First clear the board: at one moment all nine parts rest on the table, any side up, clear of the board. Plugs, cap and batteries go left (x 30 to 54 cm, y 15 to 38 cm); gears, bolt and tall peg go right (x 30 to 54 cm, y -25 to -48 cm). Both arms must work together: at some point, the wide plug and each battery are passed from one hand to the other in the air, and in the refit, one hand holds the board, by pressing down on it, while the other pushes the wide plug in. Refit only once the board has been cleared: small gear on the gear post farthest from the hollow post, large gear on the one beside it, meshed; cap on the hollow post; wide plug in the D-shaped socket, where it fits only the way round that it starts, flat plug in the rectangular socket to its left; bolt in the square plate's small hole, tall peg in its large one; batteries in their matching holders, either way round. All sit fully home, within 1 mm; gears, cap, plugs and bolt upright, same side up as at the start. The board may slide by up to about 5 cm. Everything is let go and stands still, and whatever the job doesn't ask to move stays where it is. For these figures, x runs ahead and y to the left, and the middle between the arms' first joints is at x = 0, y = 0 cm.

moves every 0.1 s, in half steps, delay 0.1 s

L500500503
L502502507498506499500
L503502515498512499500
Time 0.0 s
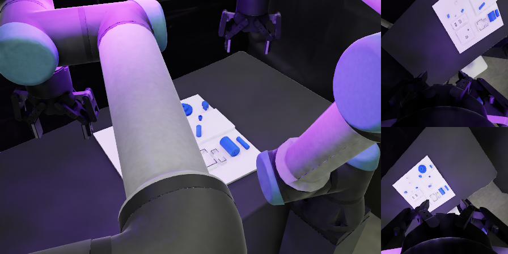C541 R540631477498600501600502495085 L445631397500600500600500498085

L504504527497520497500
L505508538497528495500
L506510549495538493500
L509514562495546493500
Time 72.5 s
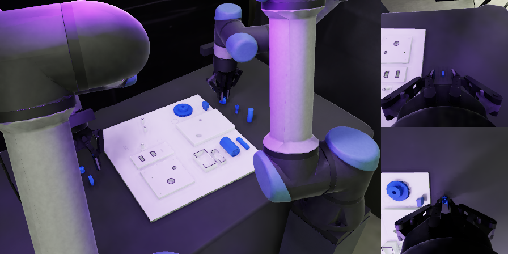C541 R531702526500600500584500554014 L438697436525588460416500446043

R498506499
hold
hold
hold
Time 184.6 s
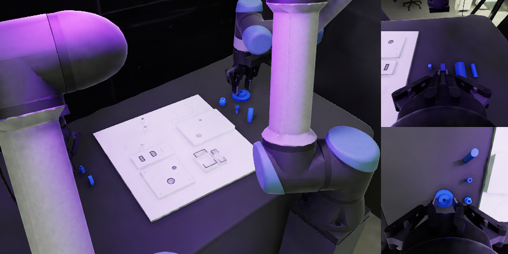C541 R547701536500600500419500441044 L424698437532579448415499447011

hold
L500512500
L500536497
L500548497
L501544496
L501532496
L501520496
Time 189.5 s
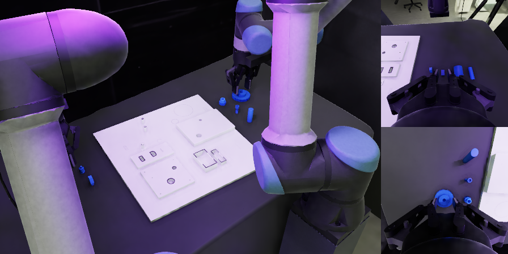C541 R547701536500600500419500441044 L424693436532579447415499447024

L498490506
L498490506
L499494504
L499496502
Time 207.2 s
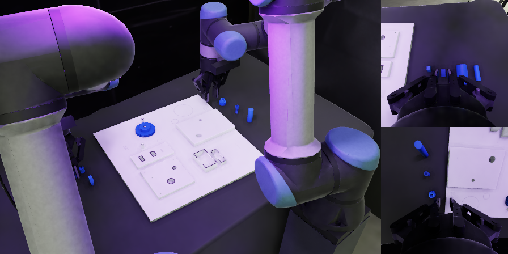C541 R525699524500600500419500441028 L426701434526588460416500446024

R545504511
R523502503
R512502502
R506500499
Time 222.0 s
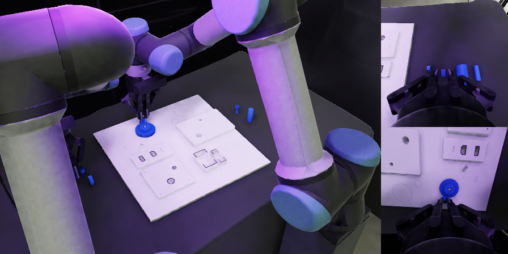C541 R467699497501600499420500440001 L426701434526588460416500446024

R496486502
R497488503
R497490503
R497492503
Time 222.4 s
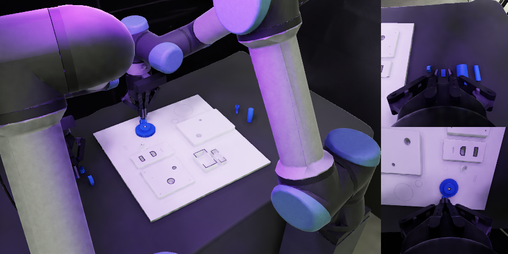C541 R467698497500600500420500440001 L426701434526588460416500446024

R499494502
hold
hold
hold
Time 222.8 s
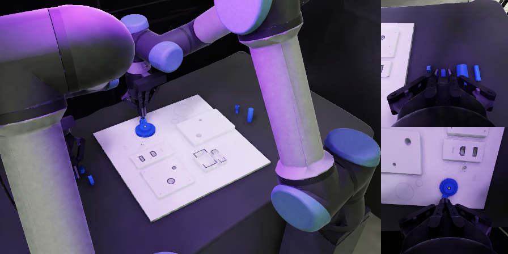C541 R467697497500600500420500440001 L426701434526588460416500446024

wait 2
R514506511498496499499
R550514536498492499499
R603526567498484499499
R655536592500478500499
R692542601500472500499
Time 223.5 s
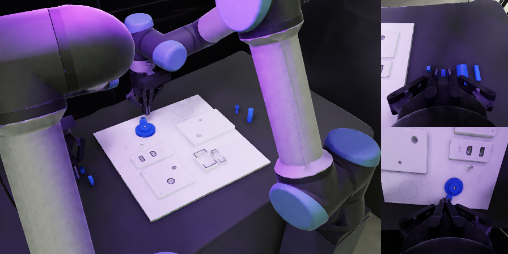C541 R474698503500600500423500437001 L426701434526588460416500446024

R698542593500472500499
R669534572500476500499
R619524544500484500499
R573516524498490499499
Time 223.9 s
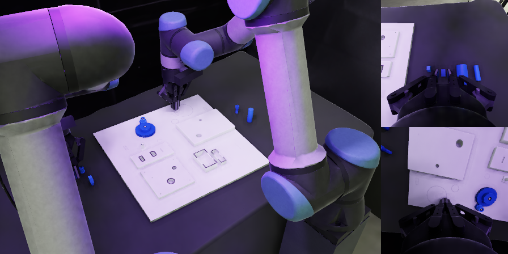C541 R496703514500600501430500429001 L426701434526588460416500446024

R541510510
R520506504
R511504499
R507504498
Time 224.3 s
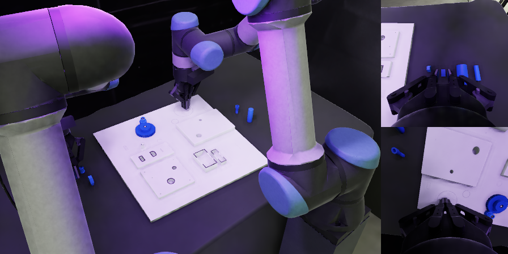C541 R500703515500600500432500427001 L426701434526588460416500446024

R505504497
R503502497
hold
hold
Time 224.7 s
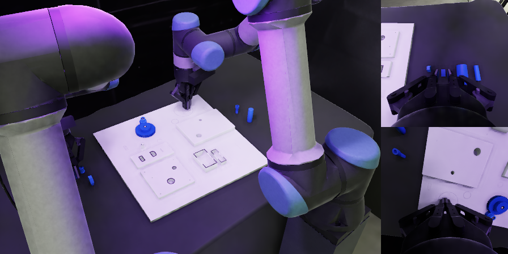C541 R501704515500600500432500427001 L426701434526588460416500446024

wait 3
L500504500
L498510499500496500500
L498514499500494500500
L498512499498494499500
L500510497
L501508498
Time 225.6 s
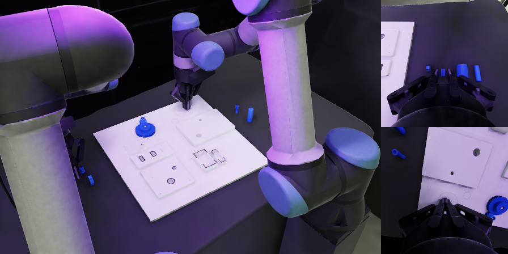C541 R501704515501600500432500427001 L426702434526588460417500445024

L501506498
hold
hold
hold
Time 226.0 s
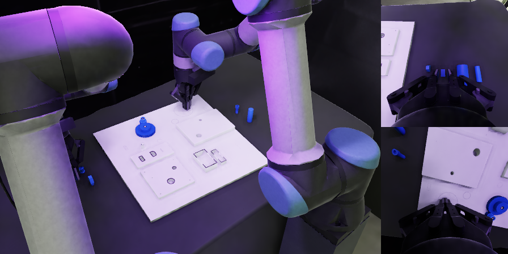C541 R501704515501600500432500427001 L426703434527587460417500444024

hold
hold
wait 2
L499498502502500501476
L499498502502500501476
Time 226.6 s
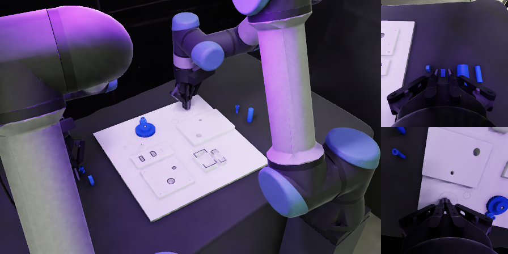C541 R501704515500600500432500427001 L426703434527587460417500444024

L500498500500500500476
hold
L500498500500500500486
L500498500500500500489
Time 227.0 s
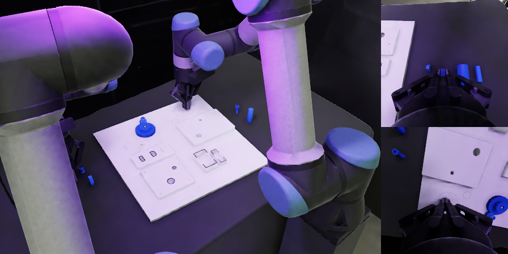C541 R501704515500600500432500427001 L426703434527588460417500444011

L500498500500500500489
L500498500500500500489
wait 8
L500492500
L500482500
L500474500
L500468500
L500464500
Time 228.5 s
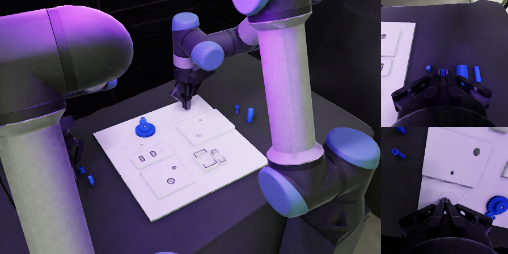C541 R501704515500600500432500427001 L426700434527588460417500444011

L500464500
L500462500
L500462500
L500462500
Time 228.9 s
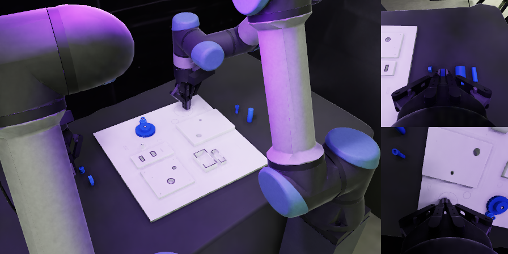C541 R501704515500600500432500427001 L426696434527588460417500444011

L500462500
L500470500
L500480500
L500488500
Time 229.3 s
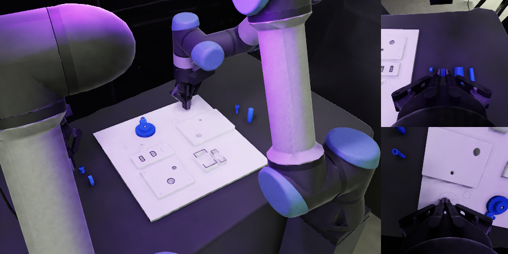C541 R501704515500600500432500427001 L426692434527588460417500444011

L500494500
hold
hold
hold
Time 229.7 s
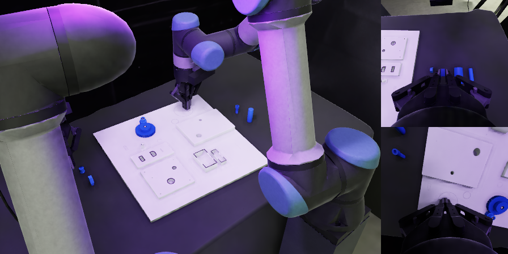C541 R501704515500600500432500427001 L426691434527587460417500444011

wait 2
L526506522
L595516576502502501490
L690528634
L680528625
L748536645500504500490
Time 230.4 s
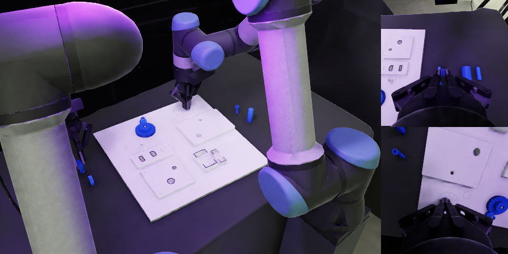C541 R501704515500600500432500427001 L439692444526588461417500444011

L696530605
L729532603
L707530582498504499490
L659524559
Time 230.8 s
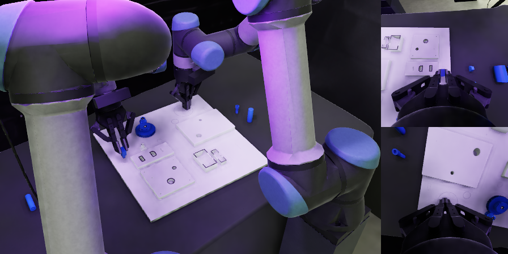C541 R501704515500600500432500427001 L461695456526588460416500445011

L607518537
L560512518
L532510508
L513508503
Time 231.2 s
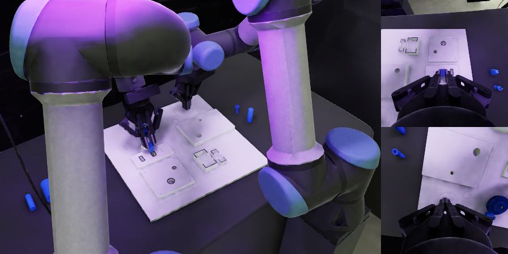C541 R501704515500600500432500427001 L477697462526588460416500446011

L501506498
L493502496
L490500497
L488498495
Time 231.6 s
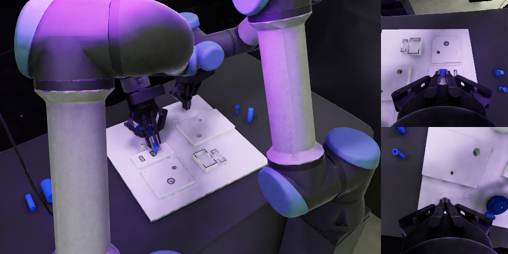C541 R501704515500600500432500427001 L479698463526588459415500447011

L490498497
L493498496
L494498498
hold
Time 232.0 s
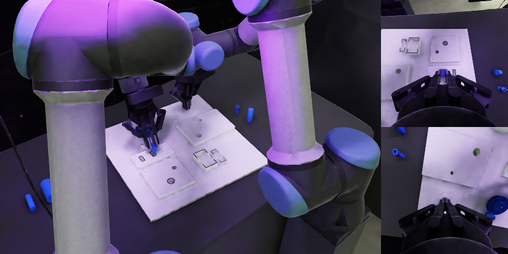C541 R501704515500600500432500427001 L478698462526588459416500446011

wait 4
R500502500
R500504500
R500506500
R500506500
R500508500
R501510498
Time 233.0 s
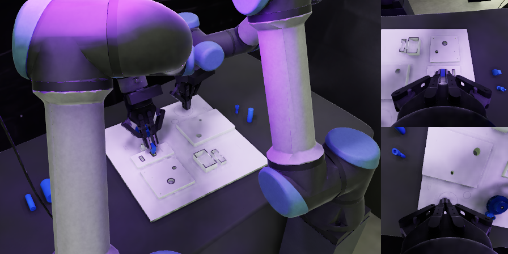C541 R501704515500600500432500427001 L477697462526588459416500447011

R501512498
R501512498
R501512498
R501510498
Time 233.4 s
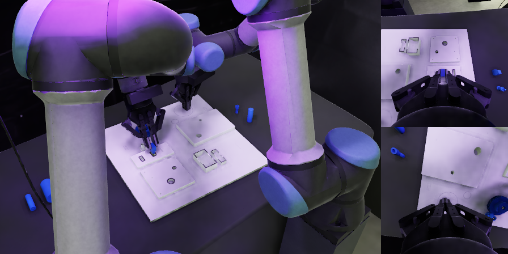C541 R501705515500600500432500427001 L478697462526588459416500447011

R501508498
R501506498
R501506498
R500504500
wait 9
L501502498
L501504498
L503506497
L501506498
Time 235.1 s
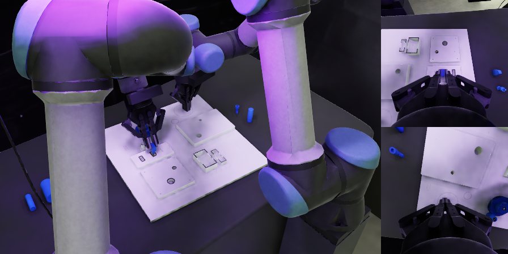C541 R501705515500600500432500427001 L478698462526588460416500446011

L501504498
L501504498
hold
hold
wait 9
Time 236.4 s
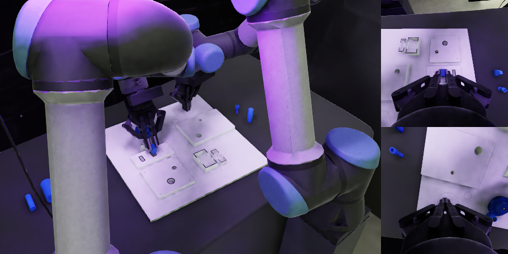C541 R501705515500600500432500427001 L478699462526588459416500446011

L500502500
L500504500
hold
L500504500
L500506500
L500504500
L500506500
L500506500
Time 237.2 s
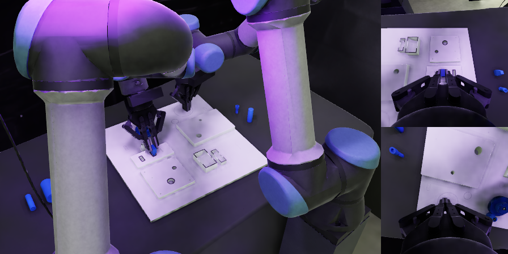C541 R501705515500600500432500427001 L478699462526588459416500446011

L500504500
hold
hold
hold
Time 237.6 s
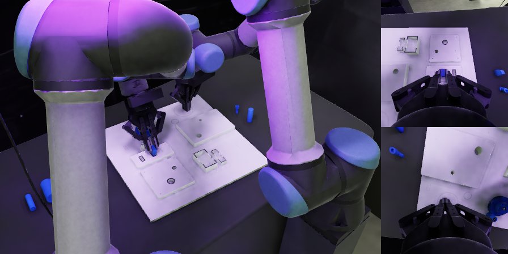C541 R501705515500600500432500427001 L478700462526588460416500446011

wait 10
L500502500
L500504500
L500506500
L500508500
L500508500
L500508500
L500508500
L500508500
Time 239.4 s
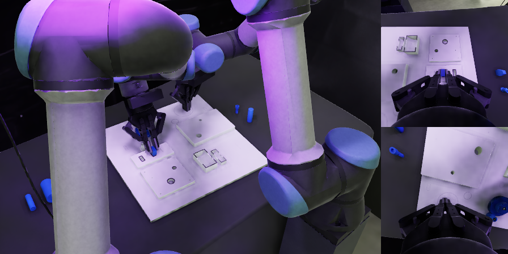C541 R501705515500600500432500427001 L478701462526588460416500446011

L500508500
L500506500
L500504500
hold
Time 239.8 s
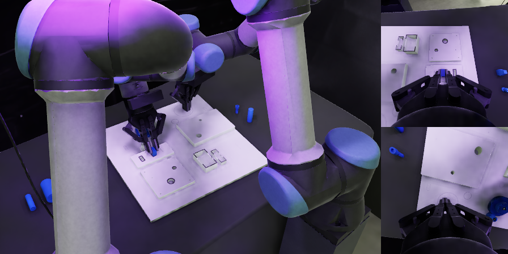C541 R501705515500600500432500427001 L478701462526588460416500446011

hold
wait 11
L500500500498500499514
L500500500498500499510
L500500500498500499510
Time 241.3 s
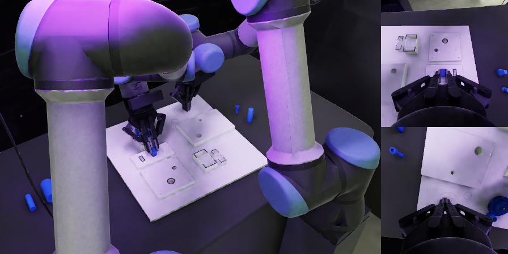C541 R501705515500600500432500427001 L478701462526588460416500446011

L500500500498500499510
L500500500498500499507
hold
hold
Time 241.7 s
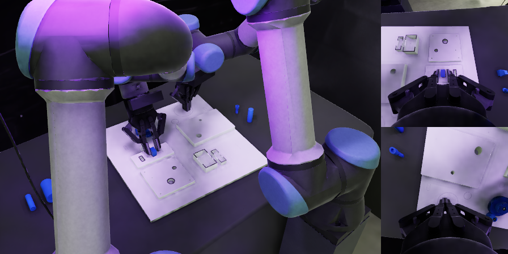C541 R501705515500600500432500427001 L478702462526587459416500446021

hold
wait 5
L500490500
L500482500
L500472500
